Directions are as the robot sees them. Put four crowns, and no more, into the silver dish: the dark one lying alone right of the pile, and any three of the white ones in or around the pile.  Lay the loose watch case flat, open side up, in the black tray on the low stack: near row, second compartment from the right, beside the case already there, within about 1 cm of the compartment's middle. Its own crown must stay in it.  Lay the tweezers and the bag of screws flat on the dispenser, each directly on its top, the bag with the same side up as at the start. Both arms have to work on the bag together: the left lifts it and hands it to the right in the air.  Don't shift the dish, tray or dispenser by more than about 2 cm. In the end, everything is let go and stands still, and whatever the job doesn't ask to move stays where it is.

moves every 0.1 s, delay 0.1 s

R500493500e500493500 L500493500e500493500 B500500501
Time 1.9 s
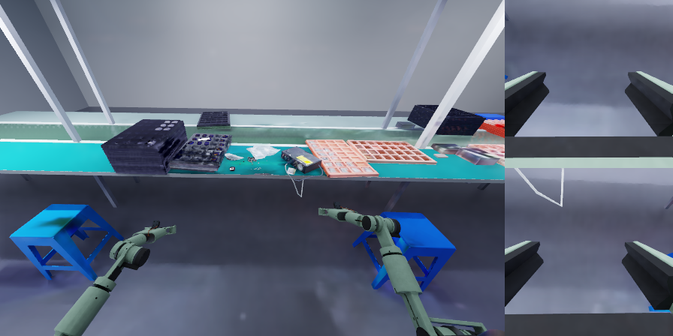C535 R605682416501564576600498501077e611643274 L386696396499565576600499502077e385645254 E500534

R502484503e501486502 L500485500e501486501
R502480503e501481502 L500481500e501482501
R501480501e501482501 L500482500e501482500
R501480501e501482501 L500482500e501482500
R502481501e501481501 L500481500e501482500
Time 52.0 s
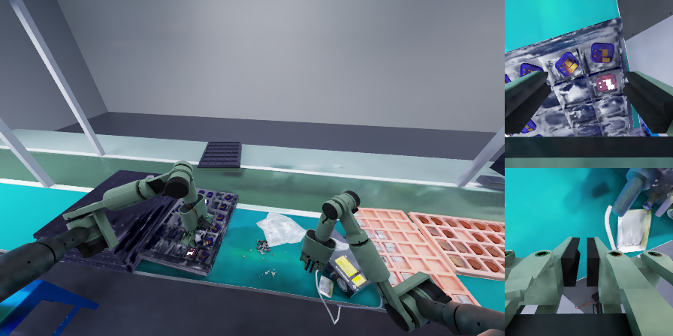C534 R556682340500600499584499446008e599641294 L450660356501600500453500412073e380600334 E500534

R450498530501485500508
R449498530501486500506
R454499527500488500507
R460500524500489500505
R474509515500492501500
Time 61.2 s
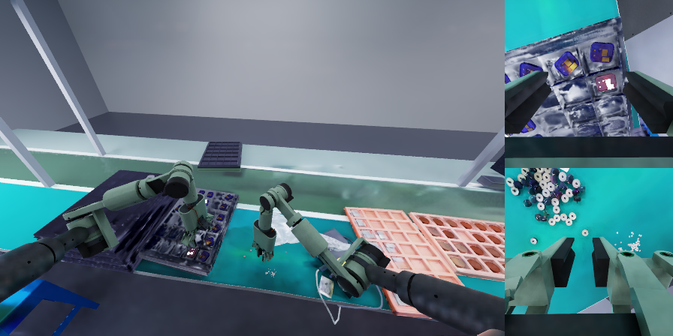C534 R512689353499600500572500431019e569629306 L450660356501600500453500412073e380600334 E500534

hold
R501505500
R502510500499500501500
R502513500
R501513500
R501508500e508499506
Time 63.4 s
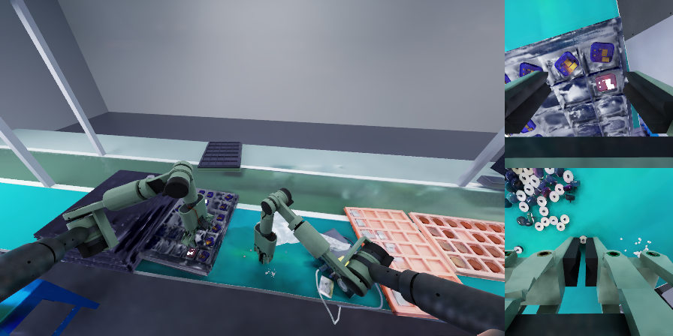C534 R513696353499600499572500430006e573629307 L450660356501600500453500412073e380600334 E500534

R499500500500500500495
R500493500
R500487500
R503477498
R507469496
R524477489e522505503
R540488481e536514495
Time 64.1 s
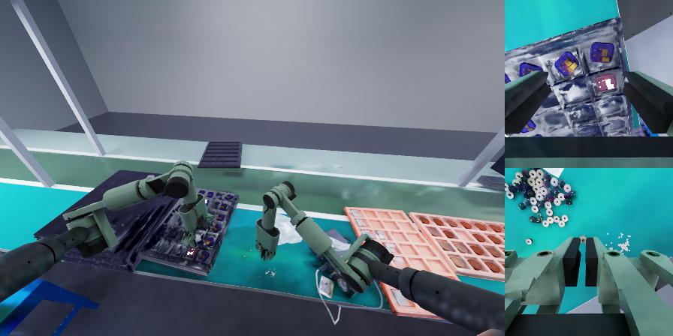C534 R516686352498600499572501431006e575630308 L449660356501600500453500411073e380600334 E500534

R551496476
R554499474
R556500473
R555499473
R555499473500501499495
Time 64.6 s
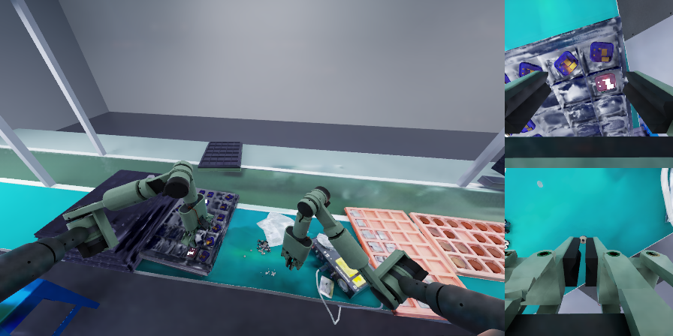C534 R543683340499600499572501430006e597638301 L450660356501600500453500412073e380600334 E500534

R555500472
R553500474
R551499475e538506469
R539508481e530505469
R527518486
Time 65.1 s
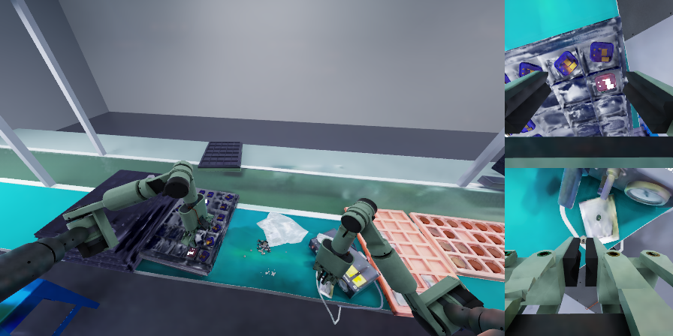C534 R570683328499600500571500430006e618643288 L450660356501600500453500412073e380600334 E500534

R513522493
R504523497
R501518499
R501513499
R500507500
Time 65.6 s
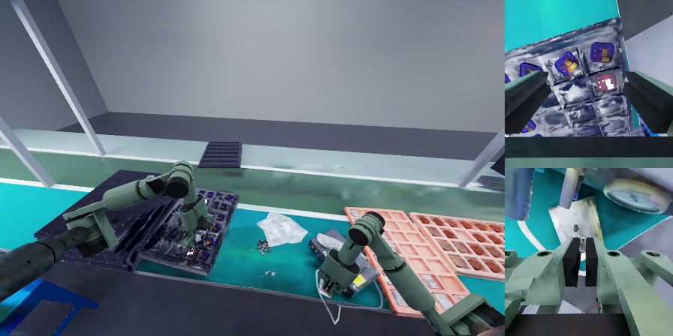C534 R575693325499600500571500430006e625644279 L450660356501600500453500412073e380600334 E500534

hold
hold
hold
R500499500500500500514
R500499500500500500510
R500499500500500500509
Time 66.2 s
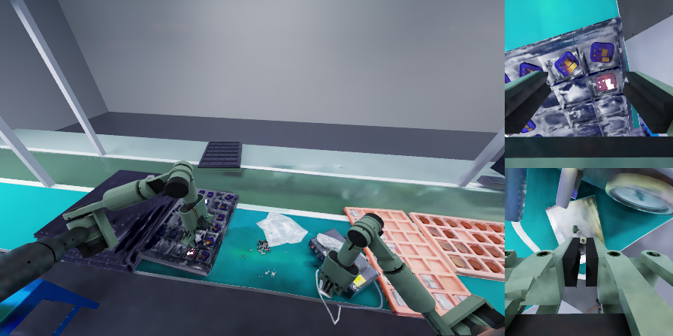C534 R575694325499600500571500430010e625644278 L450660356501600500453500412073e380600334 E500534

hold
hold
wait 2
R500494500
R500487500
R498475501
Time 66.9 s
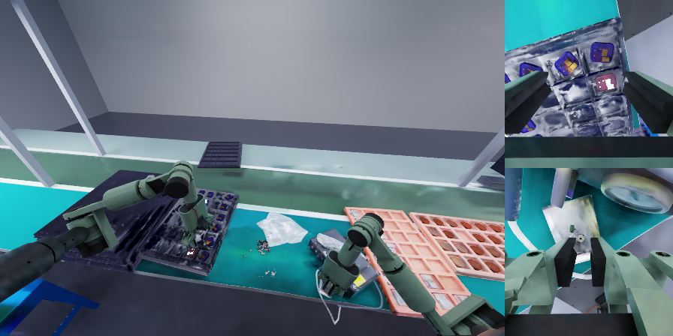C534 R575693325500600499571500430015e624644279 L450660356501600500453500412073e380600334 E500534

R496466503
R480473512
R466484519
R455492524
R449497527
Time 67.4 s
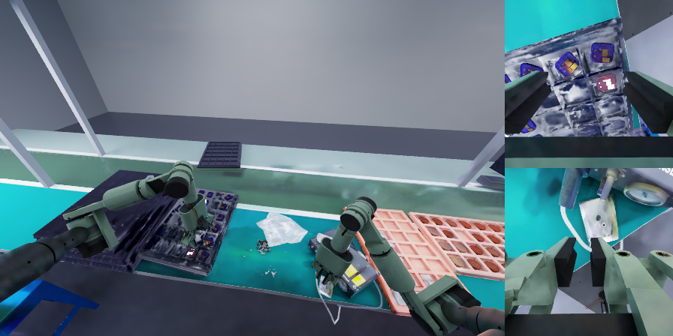C534 R565682330500600499571500430015e613642291 L450660356501600500453500412073e380600334 E500534

R446498529
R446498529
R446499528e452486520
R446499528e452483519
R446498528
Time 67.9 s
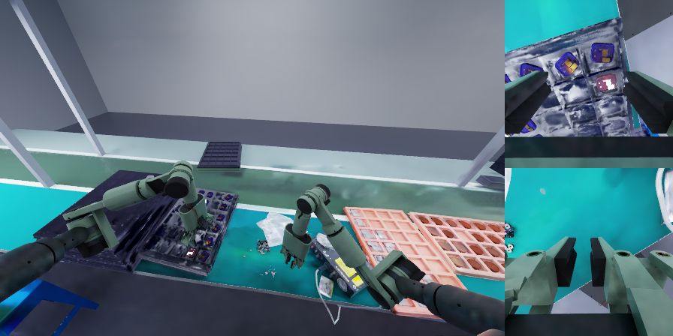C534 R538682344500600499571500429015e590636303 L450660356501600500453500412073e380600334 E500534

R447498528
R447498528501499500505
R446498528501499500505
R452498525
R457499523
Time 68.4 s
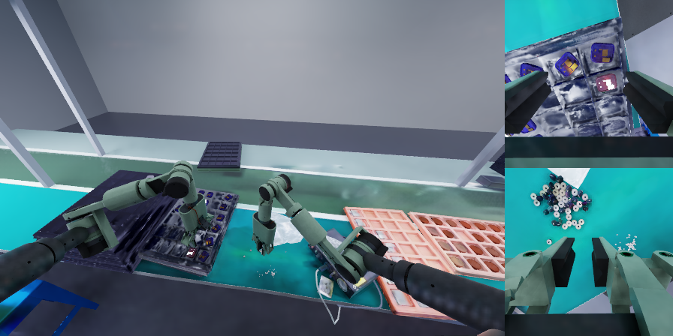C534 R510682358500600499572500431019e568623313 L450660356501600500453500412073e380600334 E500534

R471509515
R483517508
R494516503e498495504
R498511501e502498504
R500505500
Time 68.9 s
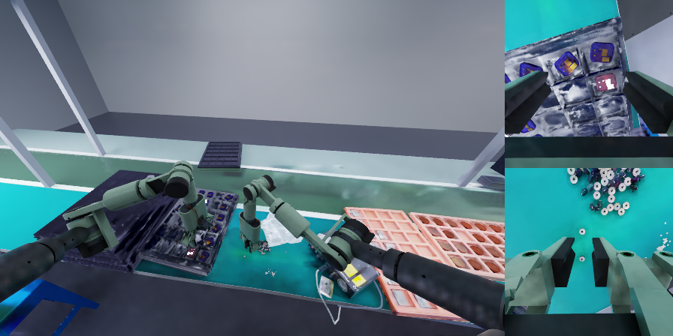C534 R498688363500600499572500431019e559616316 L450660356501600500453500412073e380600334 E500534

hold
hold
hold
R501505501
R501511502499500500500
R500512502
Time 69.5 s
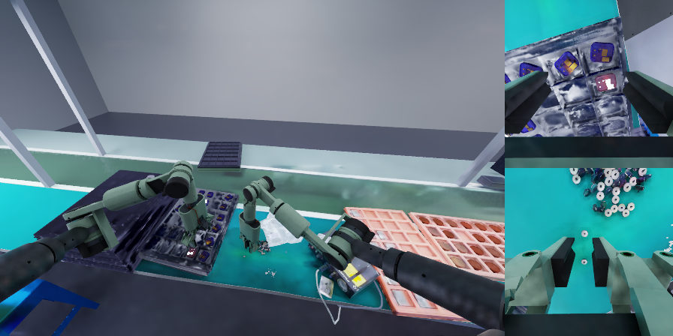C534 R499691363499600500572500430019e560616316 L450660356501600500453500412073e380600334 E500534

R500512501
R500508500
R500505500
hold
hold
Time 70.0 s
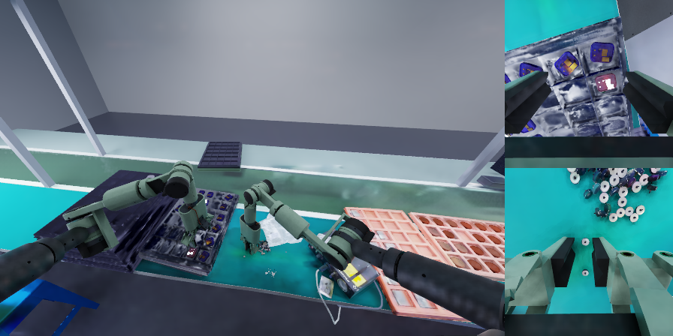C534 R499695365499600499571500430019e559616316 L450660356501600500453500412073e380600334 E500534

hold
hold
R499499498
R499499496
R500500497
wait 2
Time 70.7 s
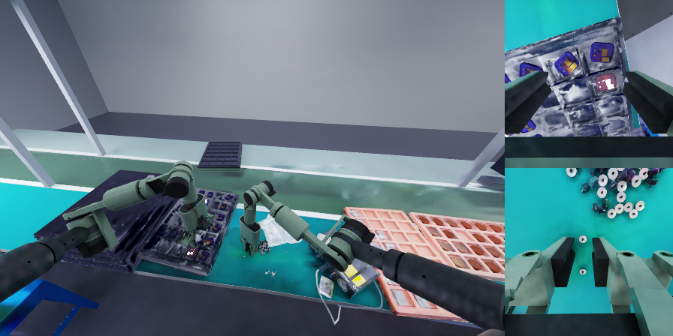C534 R499695363499600499572500430019e560616316 L450660356501600500453500412073e380600334 E500534

hold
R500499500500501500482
R500499500500501500482
R500499500500500500491
R500499500500500500495
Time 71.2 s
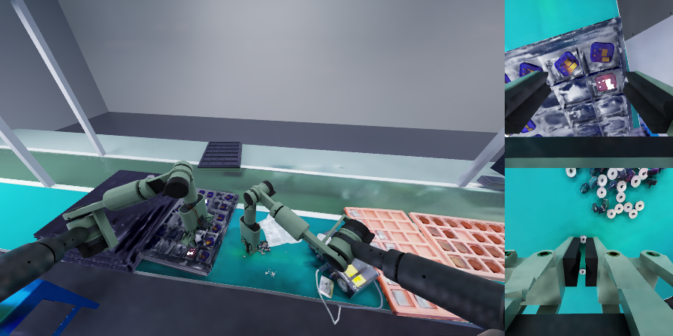C534 R499695363499600499571500430006e560616316 L450660356501600500453500412073e380600334 E500534

R500500500500500500495
R500500500500500500495
R500493500
R500488500
R503478499
R505470497
R520477488
